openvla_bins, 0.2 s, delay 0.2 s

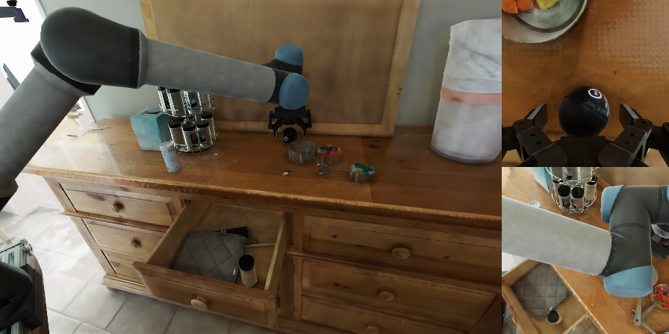R 139 -114 877, 11 68 73, -99 1 14, 85. Camera 405, -9 -84 -53

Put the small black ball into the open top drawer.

128 128 128 128 128 128 134
